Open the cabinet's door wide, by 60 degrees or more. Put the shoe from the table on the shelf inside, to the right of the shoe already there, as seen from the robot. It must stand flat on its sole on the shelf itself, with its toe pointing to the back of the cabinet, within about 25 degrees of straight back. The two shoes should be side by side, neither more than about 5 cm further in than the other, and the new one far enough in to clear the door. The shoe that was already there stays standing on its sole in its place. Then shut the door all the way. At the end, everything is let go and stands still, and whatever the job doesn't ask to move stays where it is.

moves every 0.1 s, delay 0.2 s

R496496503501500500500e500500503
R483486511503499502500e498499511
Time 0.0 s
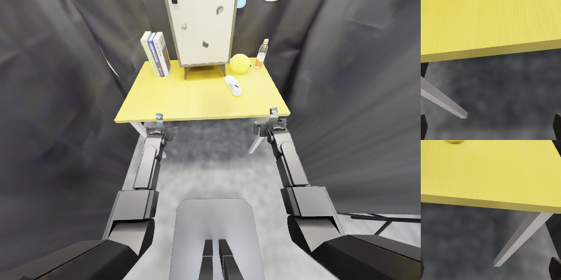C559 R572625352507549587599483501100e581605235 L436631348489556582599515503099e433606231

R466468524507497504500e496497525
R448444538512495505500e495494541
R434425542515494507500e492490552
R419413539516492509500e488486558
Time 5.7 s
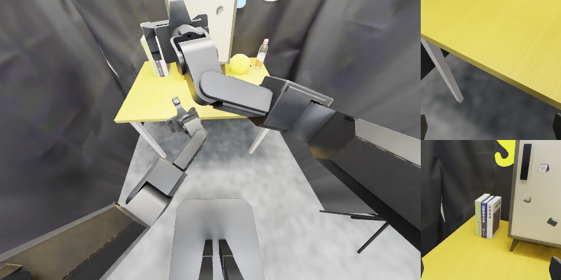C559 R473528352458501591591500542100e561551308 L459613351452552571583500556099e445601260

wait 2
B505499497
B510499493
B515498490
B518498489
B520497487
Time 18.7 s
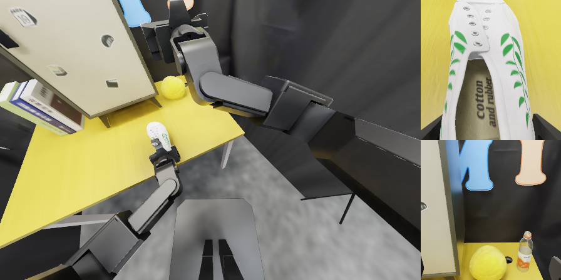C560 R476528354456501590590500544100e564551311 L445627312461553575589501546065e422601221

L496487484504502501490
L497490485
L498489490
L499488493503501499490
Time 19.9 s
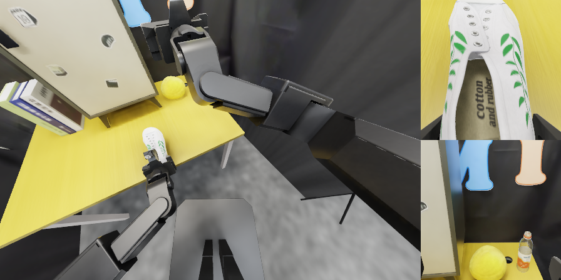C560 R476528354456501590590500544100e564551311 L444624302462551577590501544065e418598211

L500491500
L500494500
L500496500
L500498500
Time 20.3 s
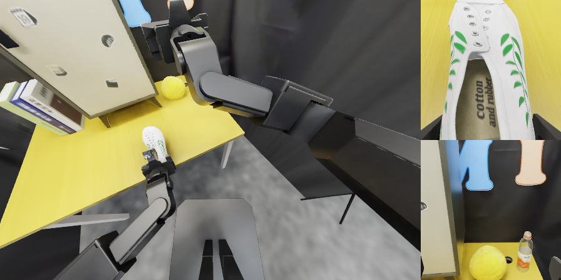C560 R476528354456501590590500544100e564551311 L444623302463550578590500543065e417598210

hold
hold
hold
hold
hold
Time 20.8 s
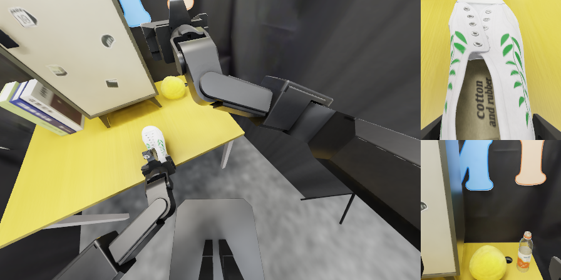C560 R476528354456501590590500544100e563551311 L444622302463549579590499543065e417597210

B503504506
B505509511
B507513517
B508517519
B509518520
B509519520
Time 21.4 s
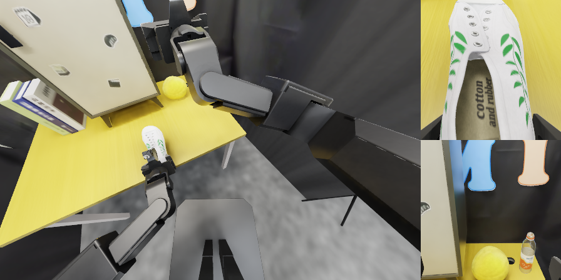C559 R473530352457501590590500543100e561553309 L442625300463549579590500543065e415600209

B509518520
B509518520
B508518520
B508518520
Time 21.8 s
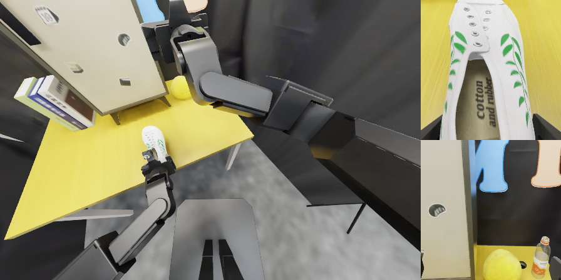C558 R470528352456501590590500544100e559551310 L439623300462549578590500544065e412598208

B508519520
B509519520
B509519520
B509519520
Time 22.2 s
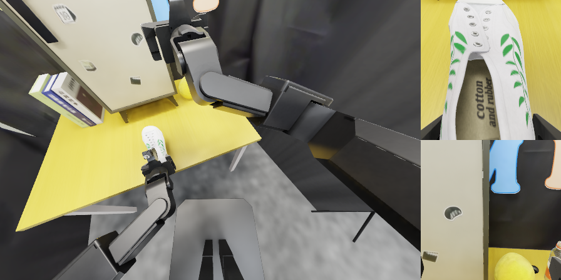C559 R470527353456501590590500544100e558550310 L438622301463549579590500543065e411597210

B509518520
B508518520
B508518520
B508518520
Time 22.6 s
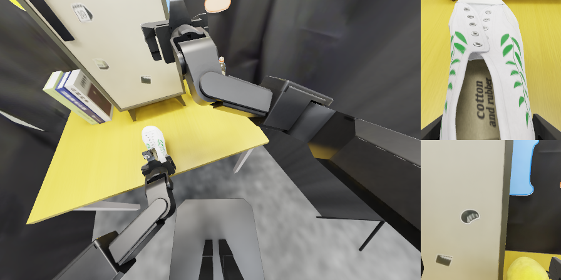C559 R471528354457501590590500543100e560552311 L440623302463549579590500543065e413598211

B509518520
B509518520
B509518520
B509518519
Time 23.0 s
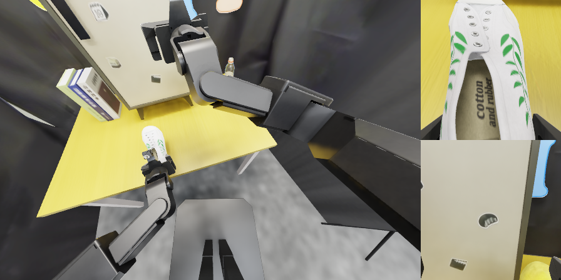C559 R472530353456501590590500544100e560554310 L441625300462549578590500544065e414600209

B509519519
B509519520
B509519520
B509518520
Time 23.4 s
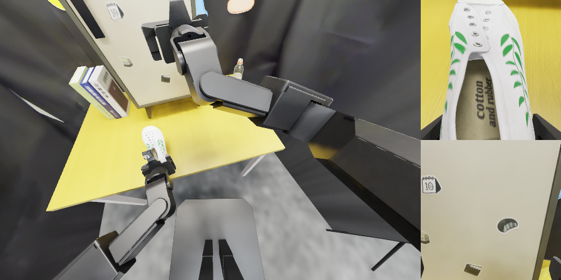C559 R468525356457501590590500543100e556548312 L437619303463549579590500543065e409595212

B509518520
B508518520
B508518520
B508518520
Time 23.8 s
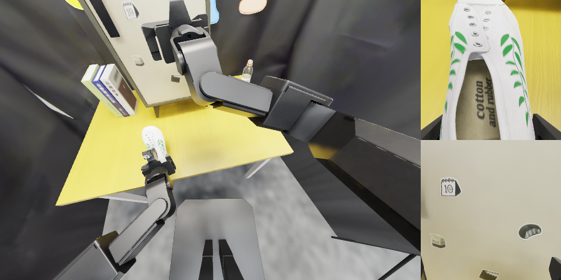C559 R467529356457501590590500543100e555552312 L435624303463549579591500542065e407599212

B509518520
B509518520
B509518520
B509518520
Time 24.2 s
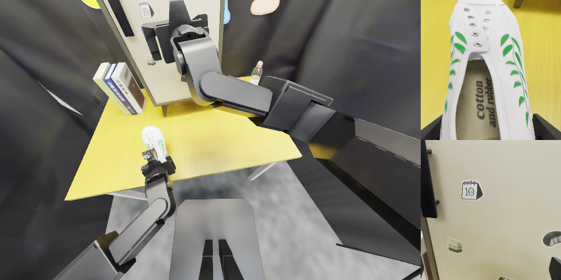C558 R469525351456501590590500544100e557548309 L438620299462549578590500544065e411595207

B509518520
B509518520
B509519520
B509519520
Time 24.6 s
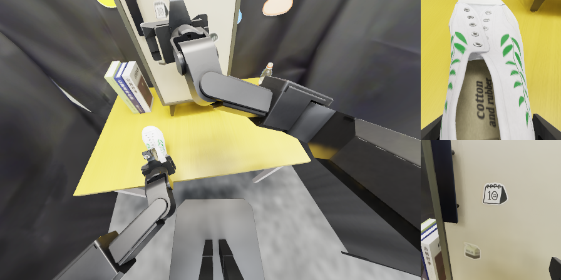C559 R471528354457501590590500543100e559551311 L439622302463549579590500543065e412598211

B509519520
B507514514
B505509508
B503505504
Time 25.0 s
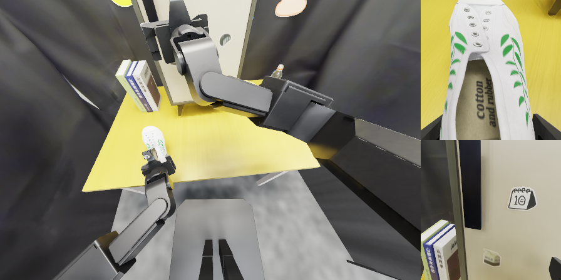C559 R471528352456501590590500544100e561551309 L440623299462549578590500544065e414598207

hold
hold
hold
hold
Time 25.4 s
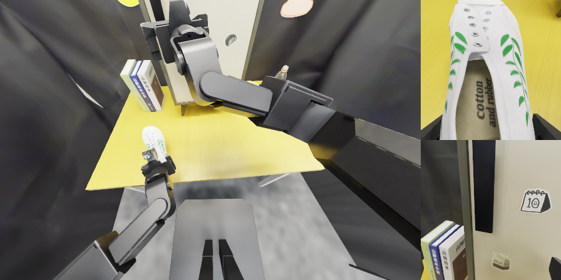C559 R477530352457501590590500543100e564553308 L445624300463549579591500542065e417599209

R493497513500501500461
R486494526500501500461
R482493535500503500477
R490492524500503501500
R490496524
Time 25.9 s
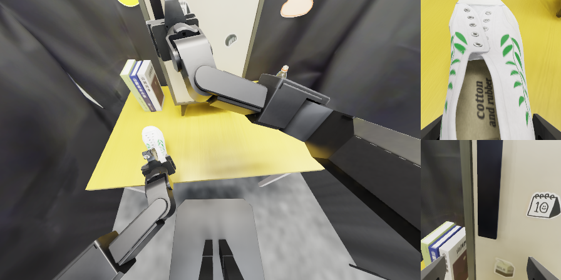C559 R472528359457500590590499543058e562552309 L445624300463549579591500542065e417599209

R488496527
R489494529499503501500
R492494522
R493498518e490489503
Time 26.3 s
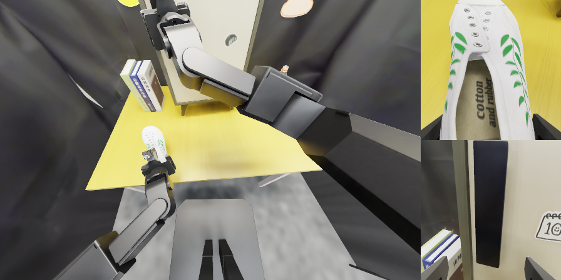C559 R468527368459500591591499541060e557549310 L445624300463549579591500542065e417599209

R494499516e493489503
R495497514
R492500510
R492500508
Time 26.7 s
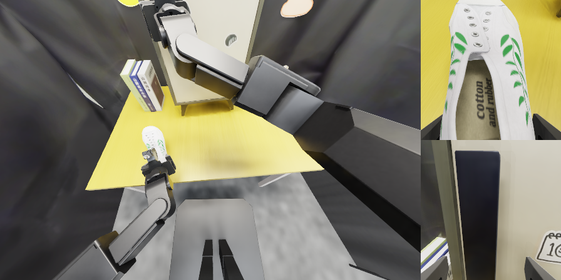C559 R466526374460500592592500540060e553546310 L445624300463549579591500542065e417599209

R495499508
R496497508
R496497508
R495497507e496489503
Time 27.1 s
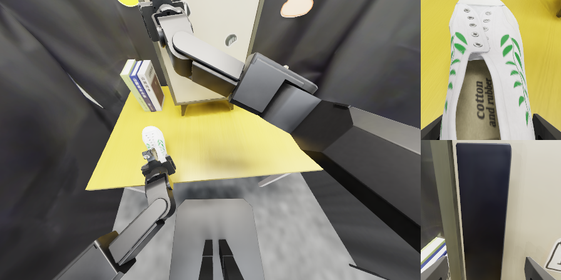C559 R465527377460500591591499540060e552545311 L445624300463549579591500542065e417599209

R497497504e497490503
R499494502
R497501500
R498503500
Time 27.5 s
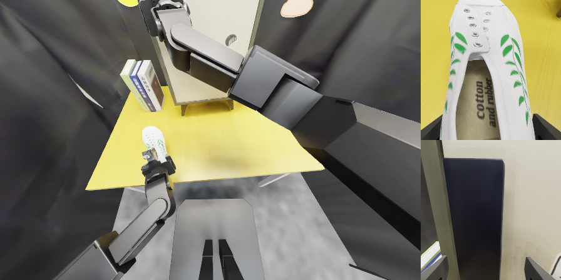C559 R464525379459500591591502541060e551543311 L445624300463549579591500542065e417599209

R498502500
R498502500
R498502500
R498501499
R498500499
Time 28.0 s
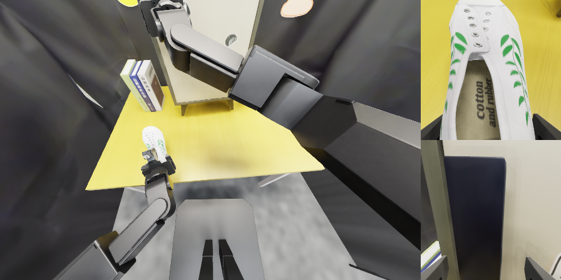C559 R464526379460501592592501540060e551543311 L445624300463549579591500542065e417599209

R498499499
hold
hold
hold
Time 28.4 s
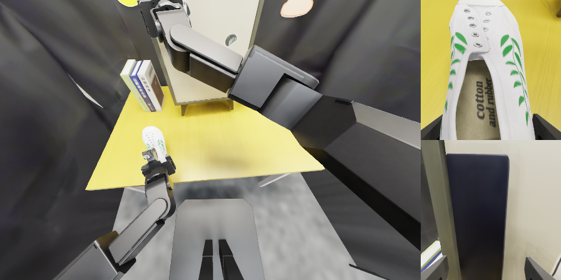C559 R464526379460501591591501540060e551543311 L445624300463549579591500542065e417599209

hold
R500500500501500500460
R500500500501500500460
R500501500500500500460
R502501501499501500473
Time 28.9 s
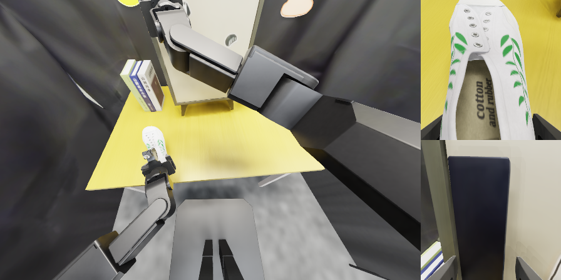C559 R463526378459500591591500541028e551543311 L445624300463549579591500542065e417599209

R502501501500501500473
R502501501500501500473
R504501491500498500490
R506501482500496500490
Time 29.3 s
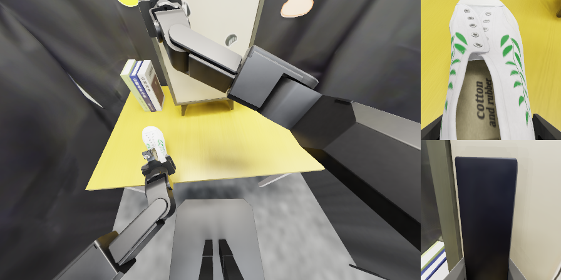C559 R463526378459500591591501541028e551543311 L445624300463549579591500542065e417599209

R509500469500492500490
R512499462501490500490
R510498467502491501490
R512498467502491501490
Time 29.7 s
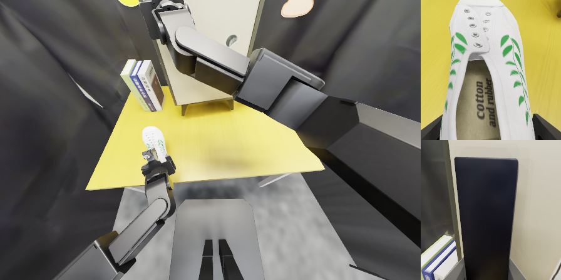C559 R466526370453502588588500547028e557544311 L445624300463549579591500542065e417599209

R516499464501490501490
R518499459501489501490
R513499472501493501490
R515499474501493501490
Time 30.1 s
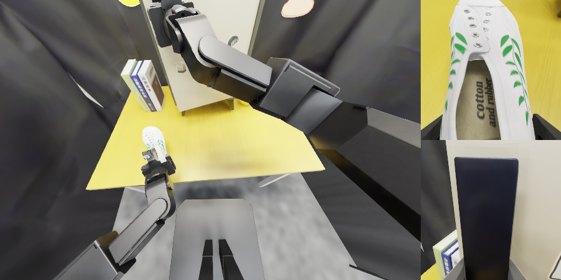C559 R471526359443501582582500557028e567547310 L445624300463549579591500542065e417599209

R519499469501491501490
R525498463501490501490
R517500474501493501490
R518500475501493501490
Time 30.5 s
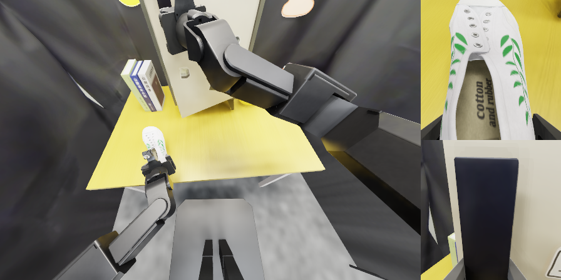C559 R477526349436501577577500564028e577549308 L445624300463549579591500542065e417599209

R522501472500491500490
R530501467501490500490
R521500477501494501490
R522501479500494501490
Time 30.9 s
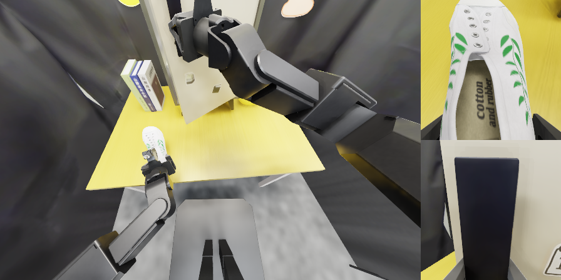C559 R485526340428501569569500572028e588551304 L445624300463549579591500542065e417599209

R527501476500491500490
R535501470501490500490
R524501480501495500490
R524502482500495500490
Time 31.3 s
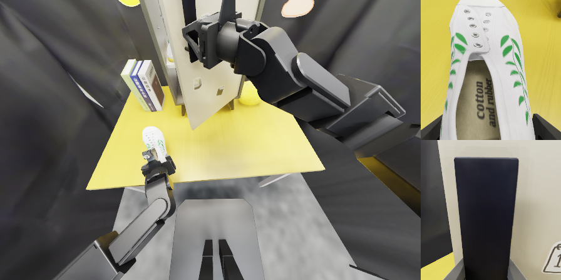C559 R493526333421501561561500579028e601552298 L445624300463549579591500542065e417599209

R529501480500492500490
R538501476500491500490
R527501484501496500490
R527502486501496500490
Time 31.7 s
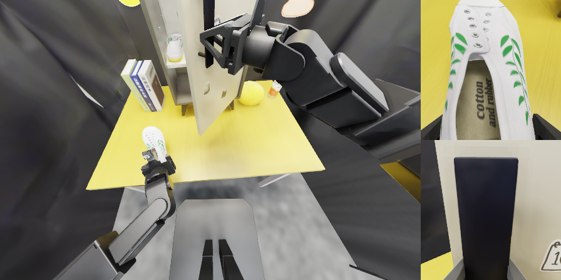C559 R503526327415500553553501585028e614551289 L445624300463549579591500542065e417599209

R531502484500492500490
R540502483500492499490
R527501489500496499490
R527502492500496499490
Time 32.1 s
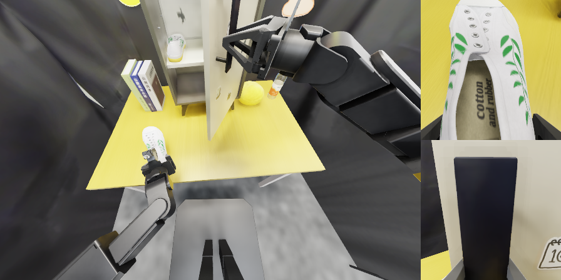C559 R514526322410500544544501590028e627548278 L445624300463549579591500542065e417599209

R532501490500493500490
R539502491500494499490
R527502494500497499490
R523502496500497499490
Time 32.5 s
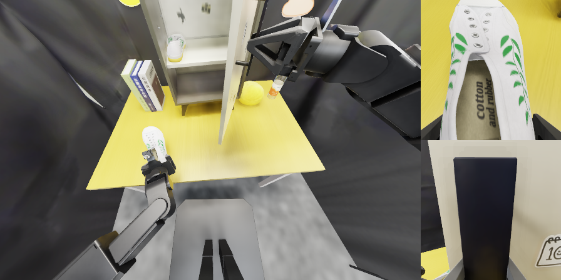C559 R525526319406500535535501594028e636543268 L445624300463549579591500542065e417599209

R522502496500496500490
R522502498500497499490
R519502498
R517502499500499499490
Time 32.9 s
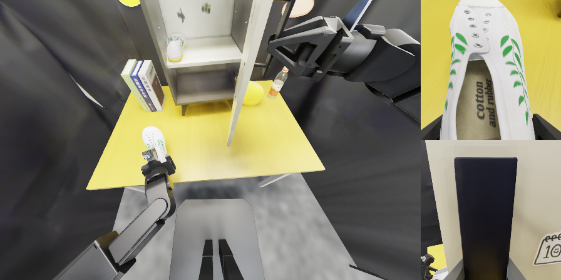C559 R532526318404499530530500596028e641539261 L445624300463549579591500542065e417599209

R515501497
R513501498500499499490
R512501497
R512501497500499500490
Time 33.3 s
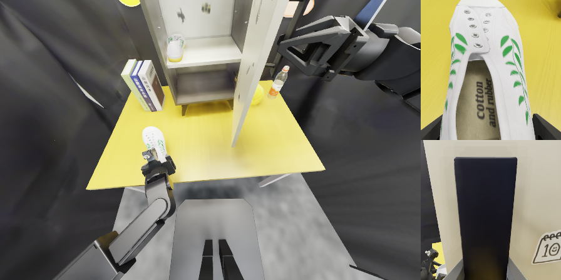C559 R536526318404500527527500596028e642537258 L445624300463549579591500542065e417599209

R513501497500498500490
R510501498
R506501498
R505501498
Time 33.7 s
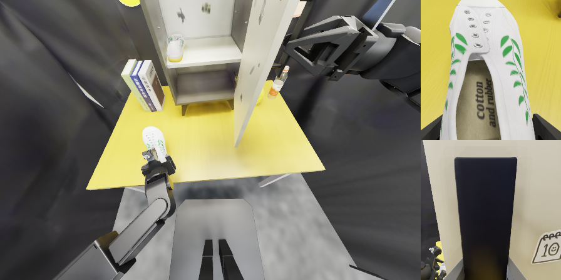C559 R539526317403499525525500597028e643536257 L445624300463549579591500542065e417599209

R505501498
R505501498
R505501497
R504501498
R503501498
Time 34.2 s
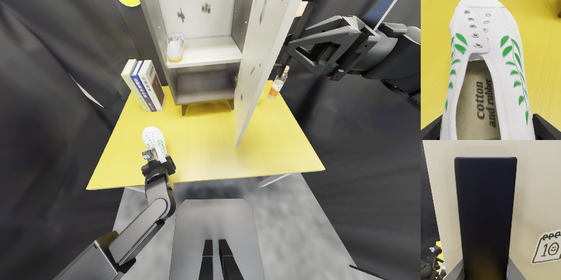C559 R539526317403499525525500597028e643536257 L445624300463549579591500542065e417599209

R502501498
R501501498
R501501498
R501501498
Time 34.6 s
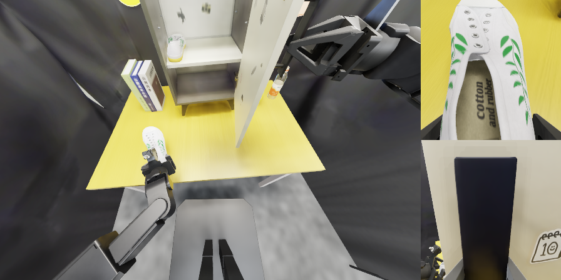C559 R540526317403500525525500597028e643536256 L445624300463549579591500542065e416599210

R500501498
R500501498
R500501498
hold
L508480508501506500490
L516459515501512500490
L519438525505516499490
L519432529507517499490
L518435524506516499490
